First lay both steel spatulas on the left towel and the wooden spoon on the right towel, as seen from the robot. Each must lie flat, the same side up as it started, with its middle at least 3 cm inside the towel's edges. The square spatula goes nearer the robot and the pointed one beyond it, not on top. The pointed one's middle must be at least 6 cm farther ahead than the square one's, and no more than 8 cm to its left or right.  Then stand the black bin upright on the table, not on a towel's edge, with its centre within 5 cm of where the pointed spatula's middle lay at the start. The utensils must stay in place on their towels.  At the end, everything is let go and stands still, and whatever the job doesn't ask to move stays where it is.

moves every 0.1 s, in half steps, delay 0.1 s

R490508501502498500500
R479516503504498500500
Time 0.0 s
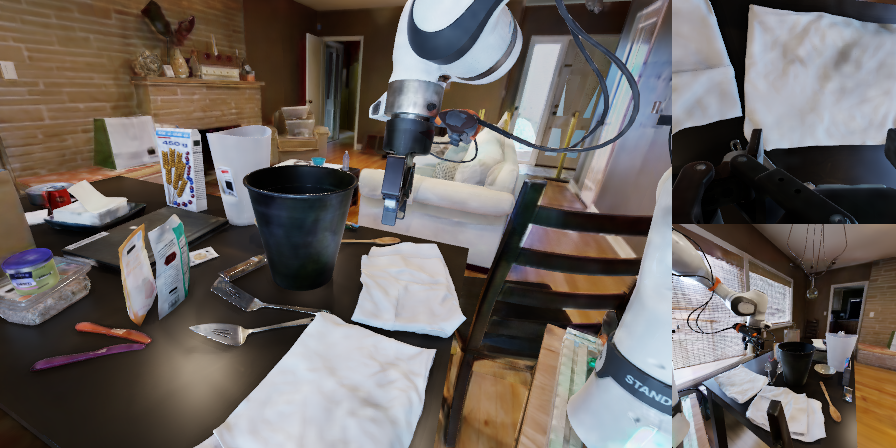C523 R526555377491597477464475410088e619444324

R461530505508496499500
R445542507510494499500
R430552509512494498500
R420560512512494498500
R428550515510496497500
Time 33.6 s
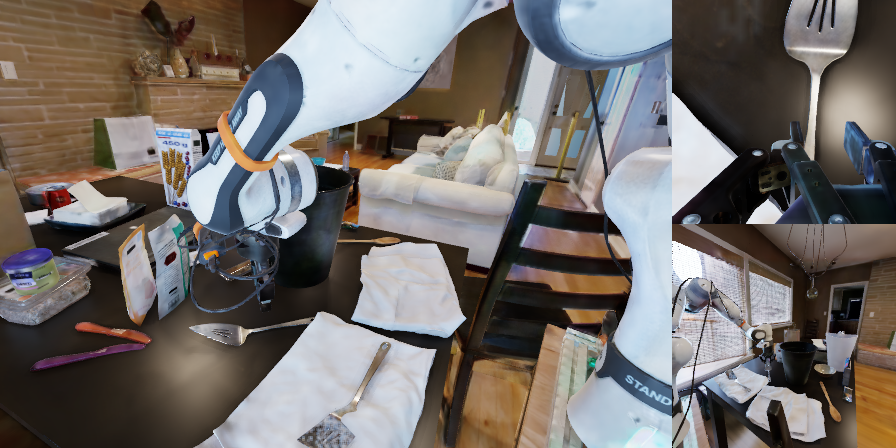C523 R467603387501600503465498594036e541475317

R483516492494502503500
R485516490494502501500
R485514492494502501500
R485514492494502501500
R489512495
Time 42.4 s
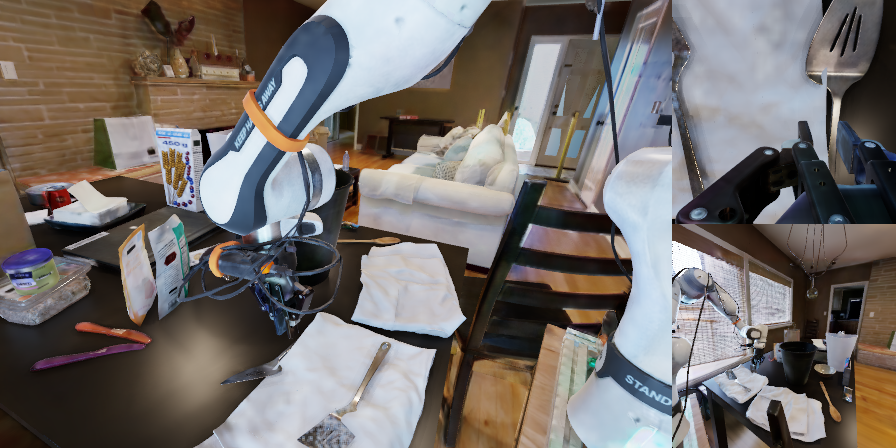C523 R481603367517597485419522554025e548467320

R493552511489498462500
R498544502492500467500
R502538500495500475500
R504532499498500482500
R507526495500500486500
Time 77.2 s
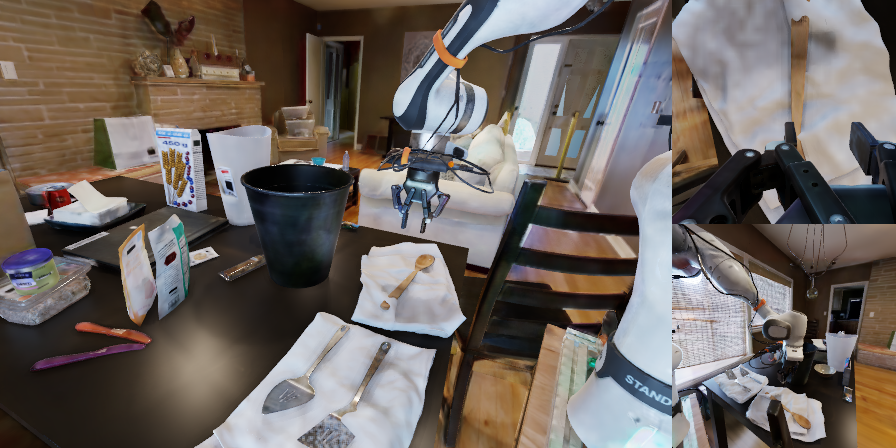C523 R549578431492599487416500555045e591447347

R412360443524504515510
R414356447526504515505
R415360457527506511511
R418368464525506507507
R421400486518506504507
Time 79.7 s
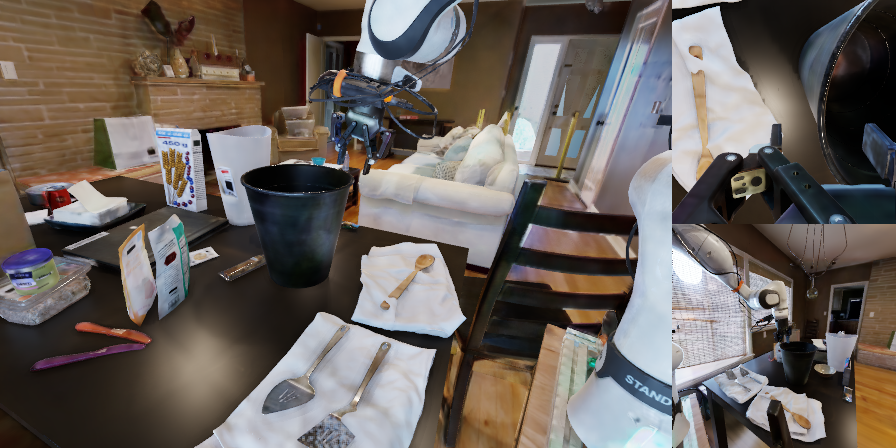C523 R510542426484598511418481554062e605444340

R504500499
R504498497
R504498497
R502498496
R502498496
R502498496
R502498496
R502498496
R502498496
R502500496
R502502496
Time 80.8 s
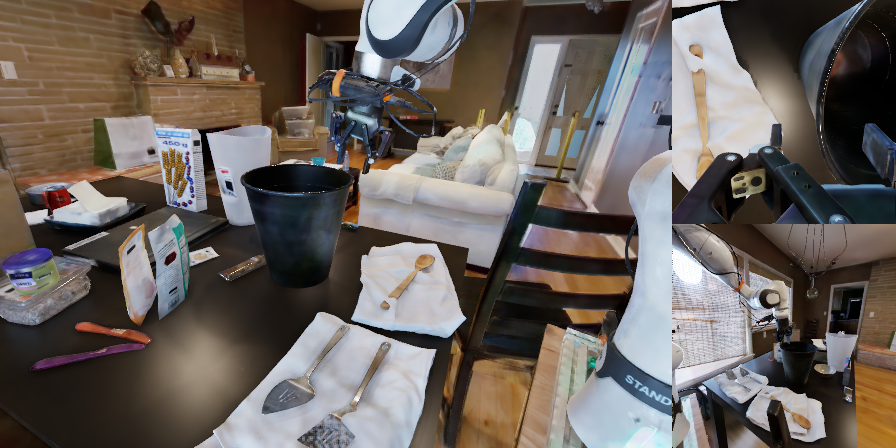C523 R510542427485598511418481554062e604444340

R502502496
R502504496
R502504496
hold
hold
hold
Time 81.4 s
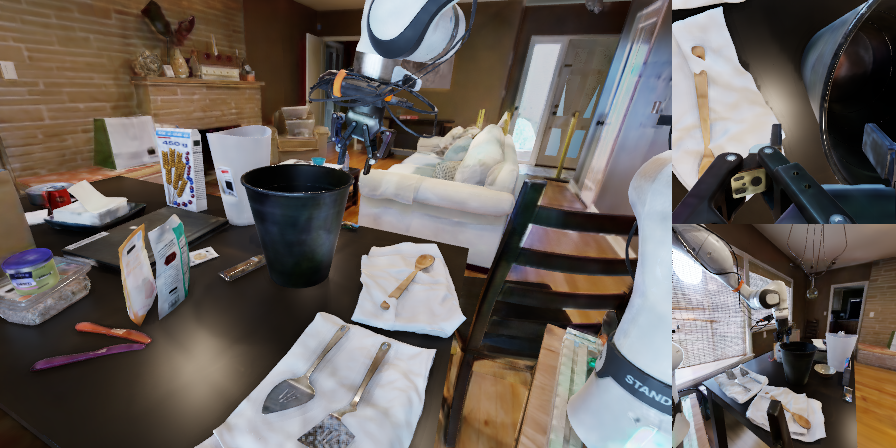C523 R511542426485598510418482554062e604444340

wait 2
R491512505
R485524506
R477542509
R470554512
R470552514
R474550517
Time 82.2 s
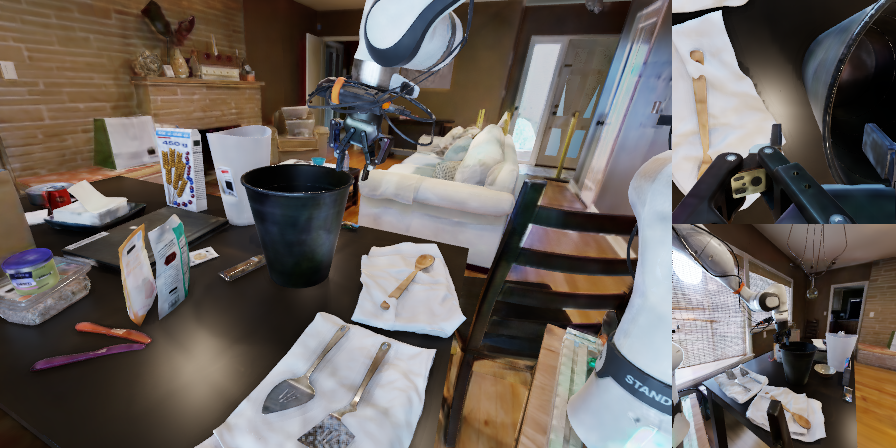C523 R510546425484598509418482554062e602444340

R478544517
R482540518
R484534516
R488526517
R488524515
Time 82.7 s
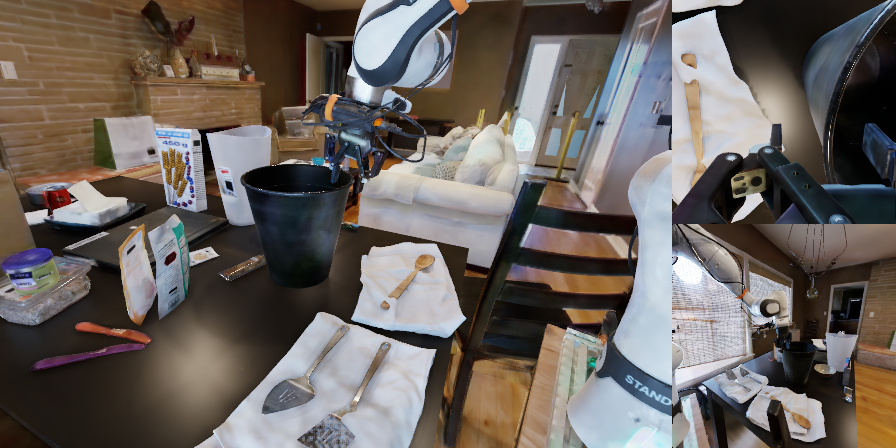C523 R507553426485598509418482554062e596445341

R488524515
R488526515
R488528515
R490524515
R490518513
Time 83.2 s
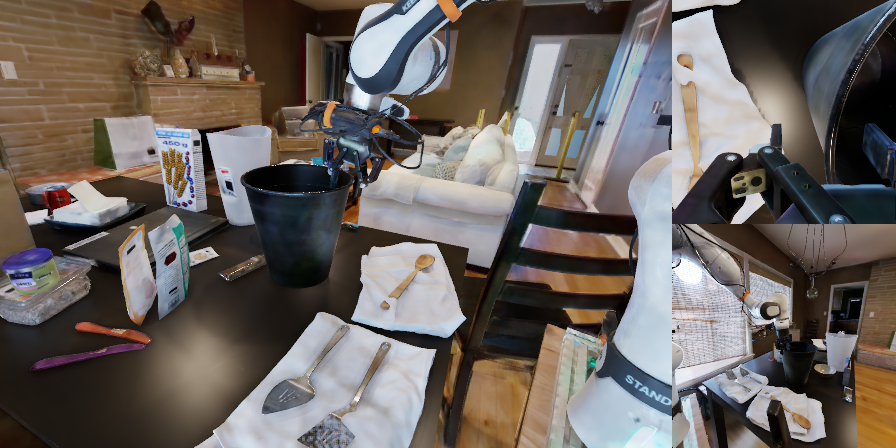C523 R507556427485598509418482554062e594445342

R490512513
R491510511
R491508511
R491508511
R493508511
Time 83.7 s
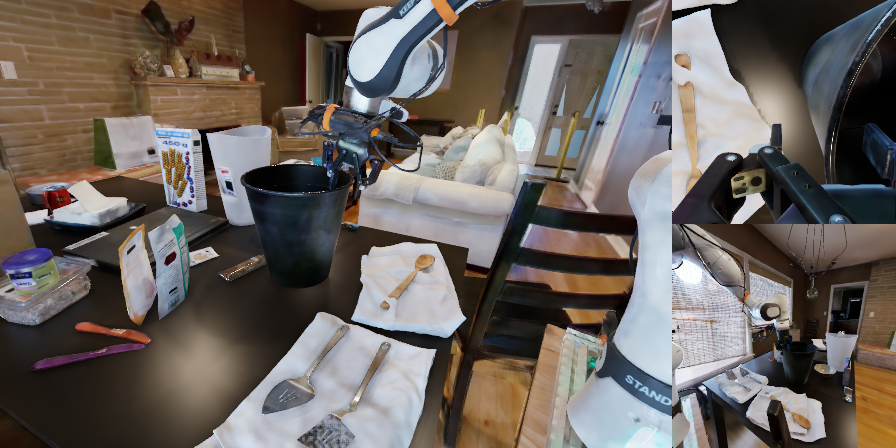C523 R506557427484598510418482554062e593445342

R495506507
R497504506
R498500504
R498496504
R498494502
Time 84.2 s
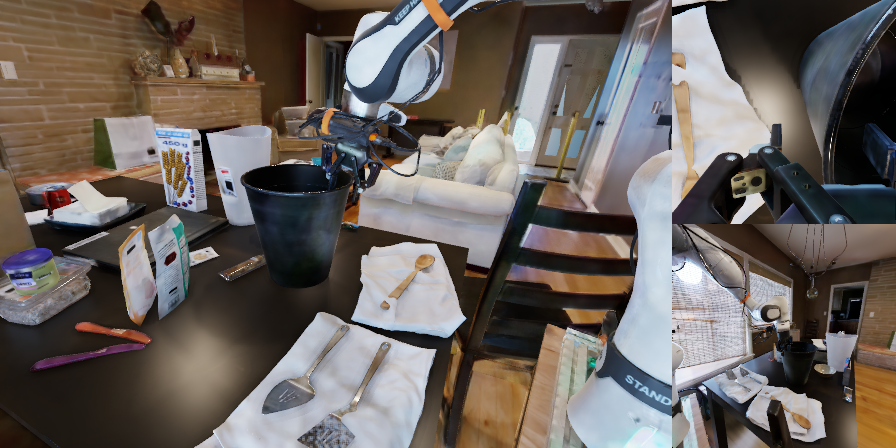C523 R506558428484598510418481554062e591446342

R498496502
hold
hold
hold
hold
R502500500498500500460
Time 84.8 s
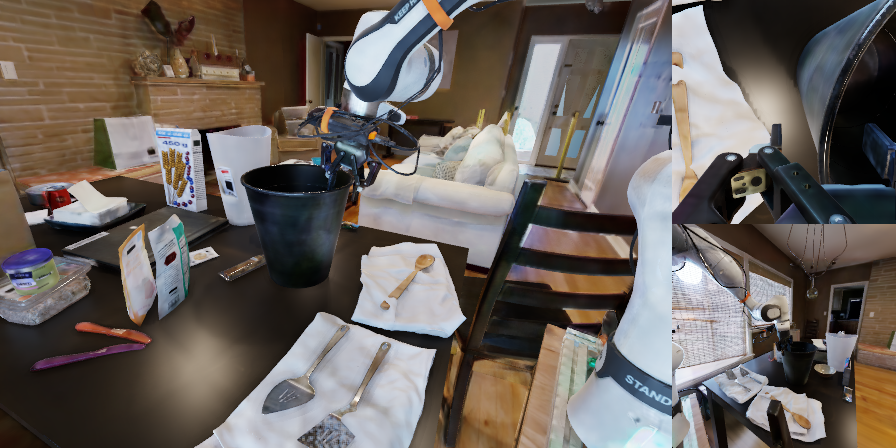C523 R505558428484598511418481554062e591446342

R502500500498500500460
R502500500498500500460
R502500498498500498460
R502500498500500498460
R502498498500500498468
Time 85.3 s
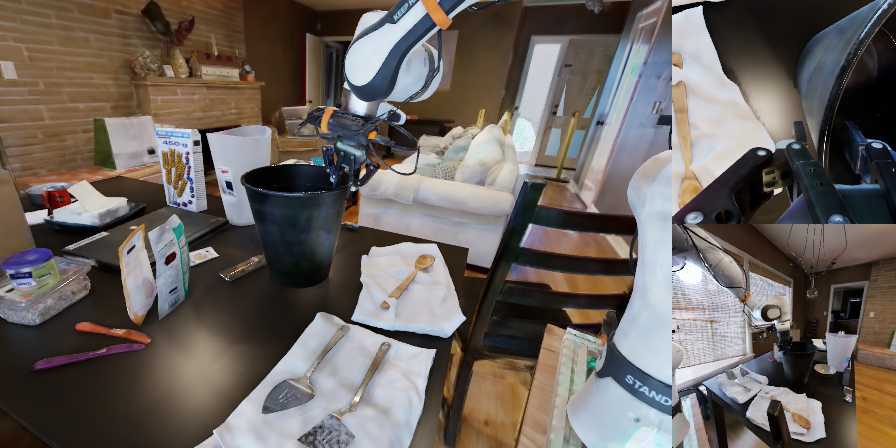C523 R505558428484598510418481554028e591446342

R502498498500500498477
R502498498500500498486
R502500498500500500495
R502500500500500500495
R502500500500500500495
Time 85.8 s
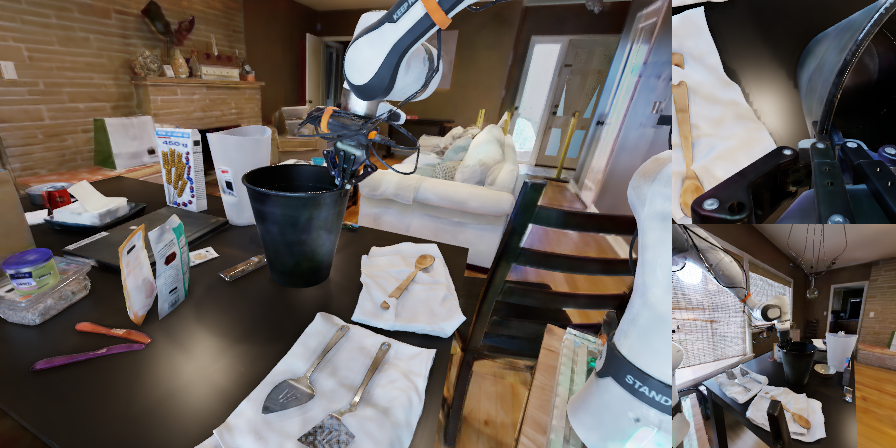C523 R505558428484598510418481554005e591446342

R502484500
R502470500
R499444490
R494422481
R484422454
R474430430503504504495
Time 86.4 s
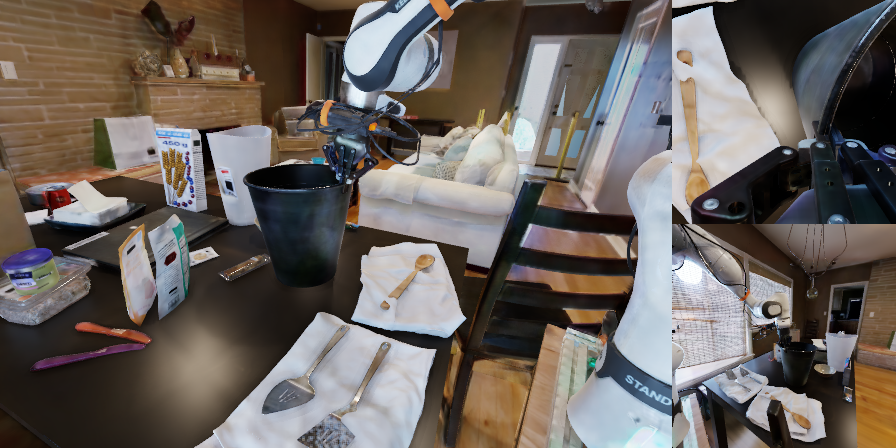C523 R506554427487599509417484553005e592445342

R472446420503504506495
R471464408503504506495
R476478402501502506495
R478484399501502506495
R484484419501502506495
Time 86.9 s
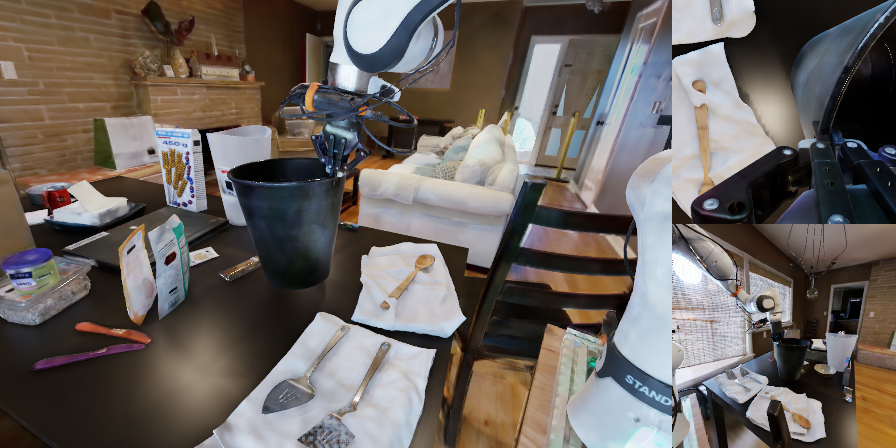C523 R500548413487599509417484553005e599444339

R484482419503504506495
R484482417503504506495
R479482407503504508495
R484482421503502508495
R484482419503502508495
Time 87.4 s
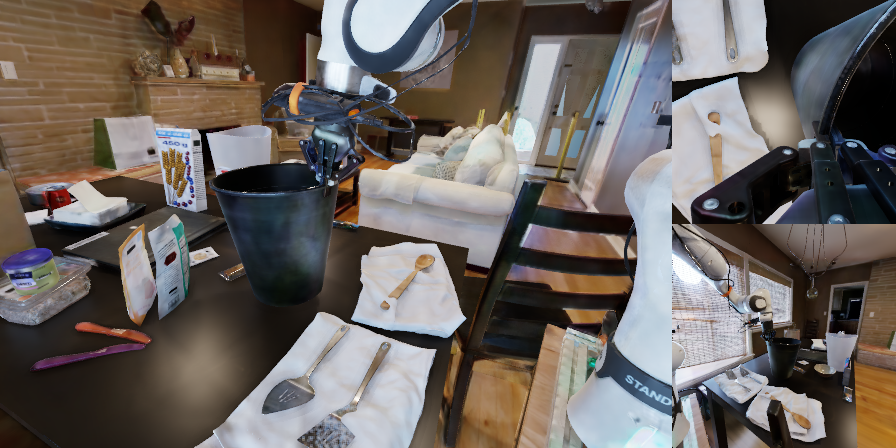C523 R496548398487599509417485553005e602444337

R482482419503504506495
R479482409503504506495
R485484428503504506495
R483486427503502506495
R485488428503502506495
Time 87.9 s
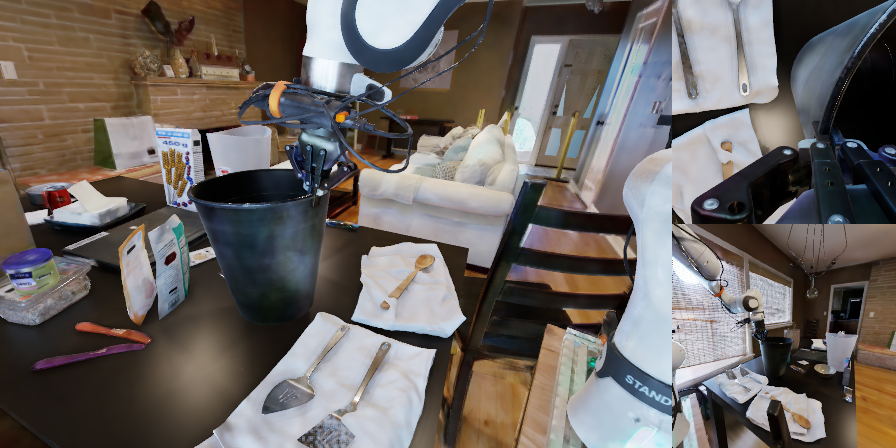C523 R491548383487599509417485553005e604443335

R486488436503504506495
R489504442503504508495
R494514455503504508495
R496516469503502508495
R494518483505502511495
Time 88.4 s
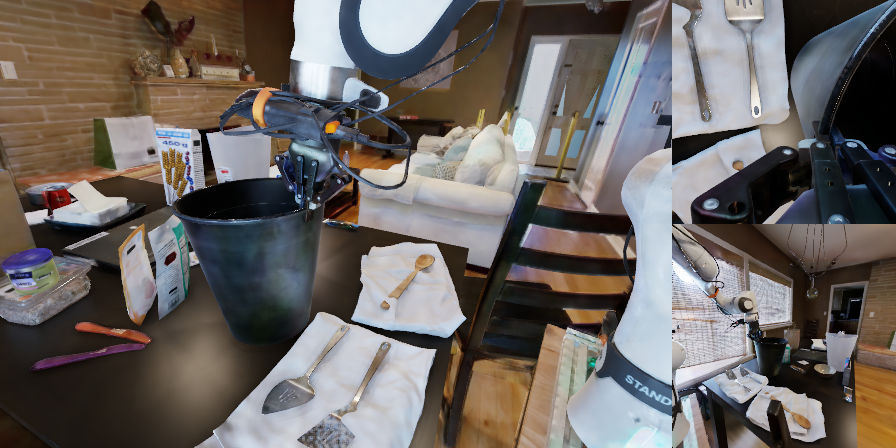C523 R489550373489599508417486553005e604443334

R491518493505502511495
R488518499505502511495
R486514500505502511495
R486512500505504511495
R488514501505504509495
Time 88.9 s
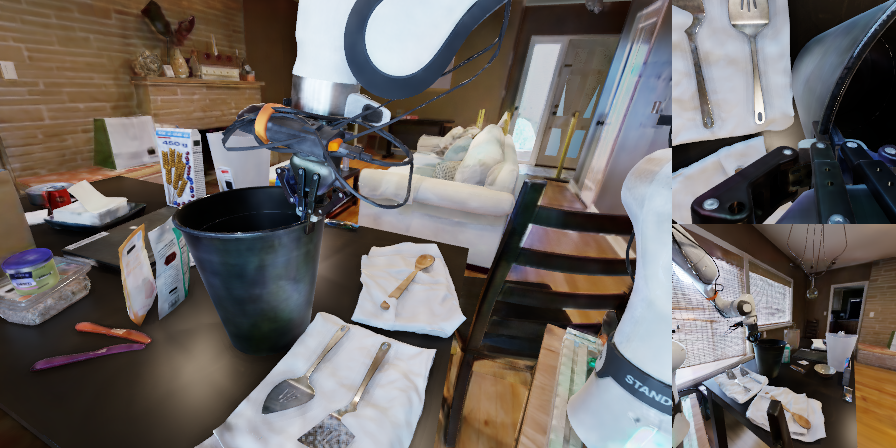C523 R490554371488599508416485553005e603443334

R490514501505504509495
R492518501503502506495
R494522499503502506495
R494522499503502506495
R496520500503502506495
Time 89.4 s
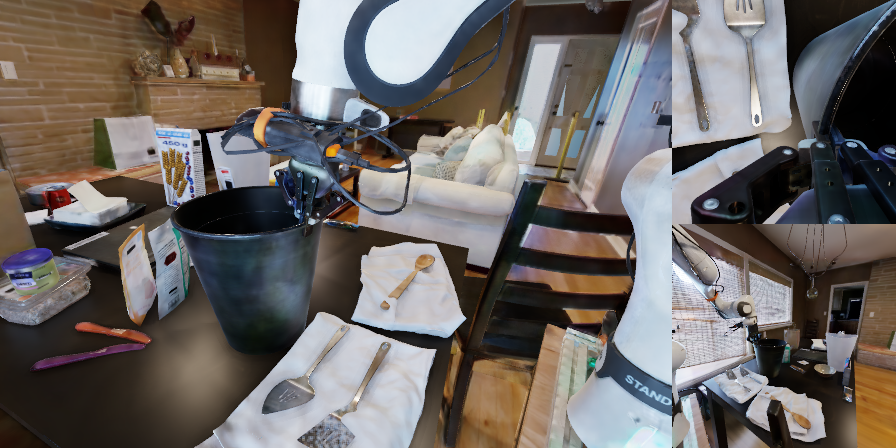C523 R489556371487599509417484553005e602443334

R496518500503502506495
R496514500503502506495
R496512500503502504495
R496512501503502504495
R498512502503502504495
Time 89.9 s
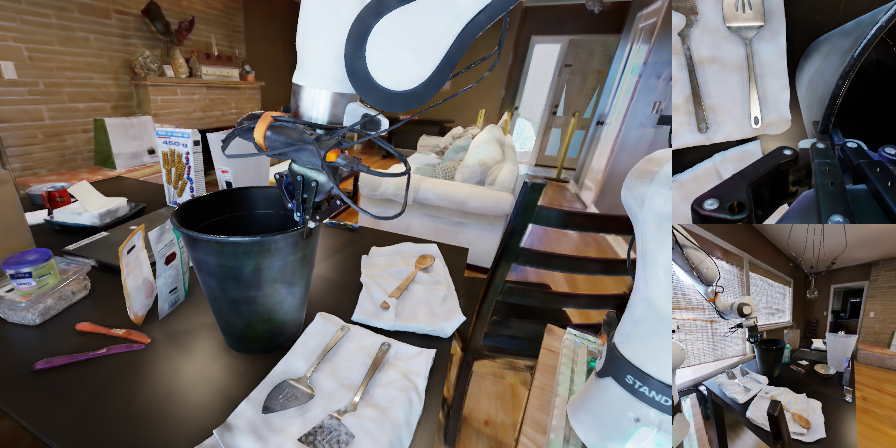C523 R489557371486599509417484553005e602443334

R498510500501504504496
R500506500
hold
hold
hold
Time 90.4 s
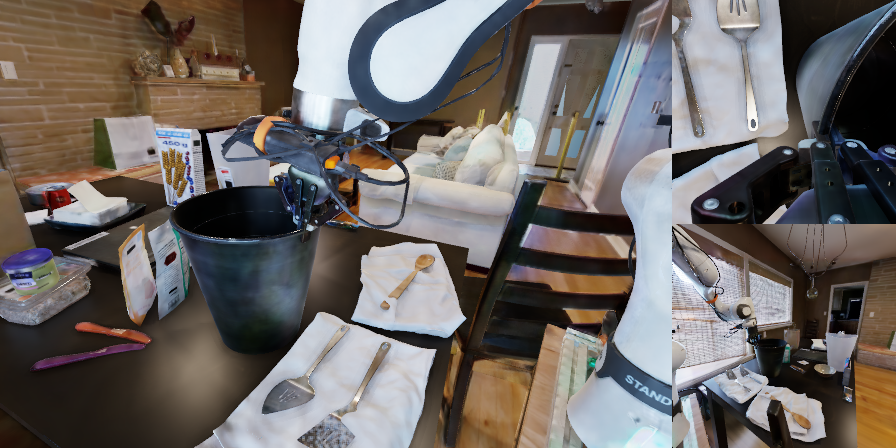C523 R488558371485598510418482554005e601443334

hold
R502500502500500500532
R502500502500500500531
R502500500500500500540
R498496498500498500536
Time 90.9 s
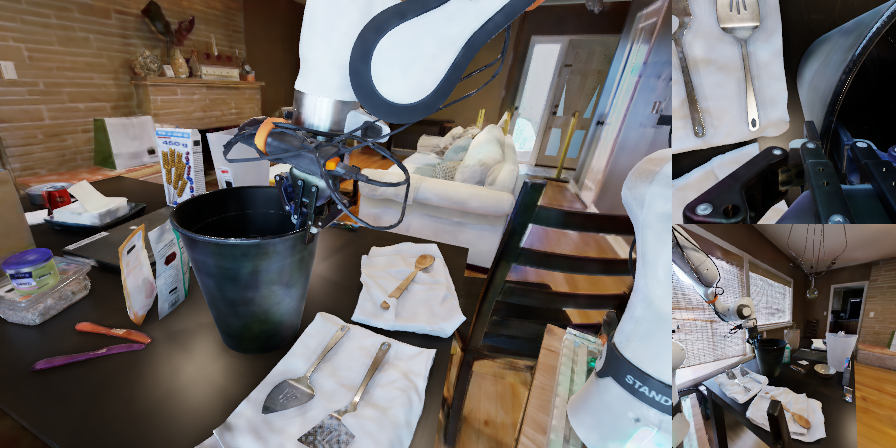C523 R489558371485598510418482554020e602443334

R499482496500498500532
R500472496500498500524
R503452494500498500524
R509436495500498500515
R515416492500500498518
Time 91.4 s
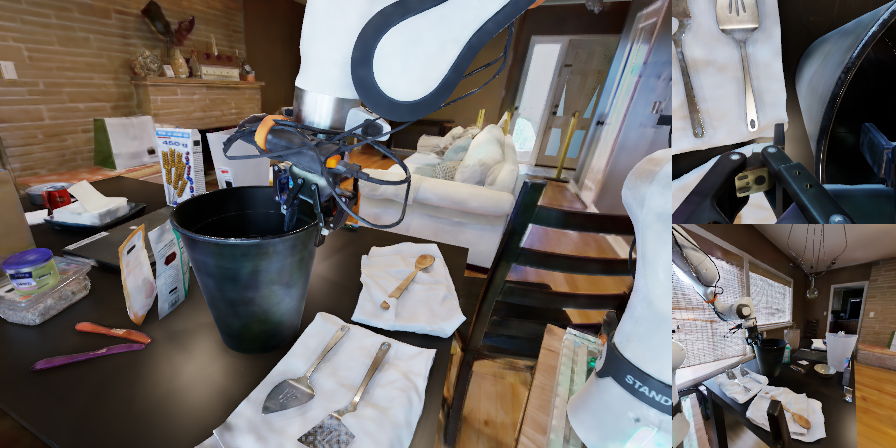C523 R488557371484598510418481554062e603443333

R519404490500500498511
R521406491500500498517
R521412491500500498508
R519430492499500496511
R517442494
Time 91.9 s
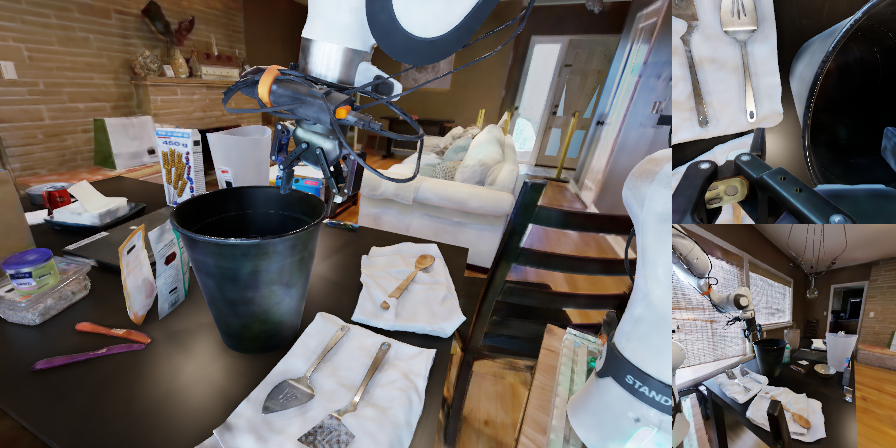C523 R490543369482598511418479553085e611443332

R513462496
R510474497
R508484497
R508486497
R508486497
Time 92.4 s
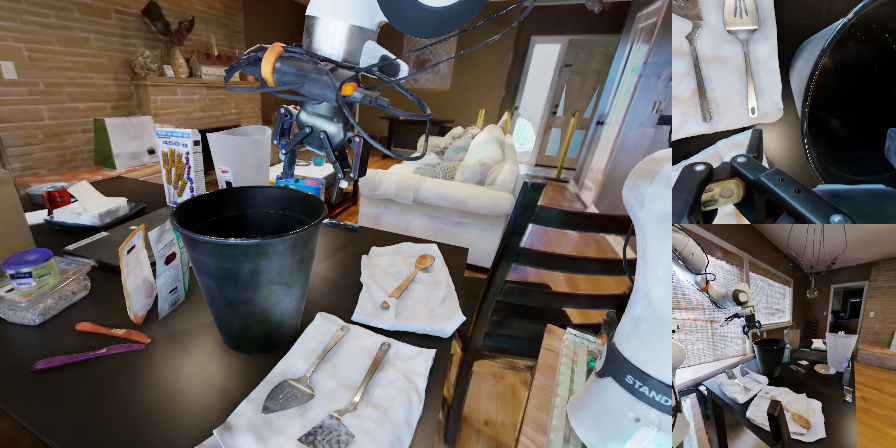C523 R491539369482598511418479554088e614444332

R506486497
R504486497
R502490498
R502494498
hold
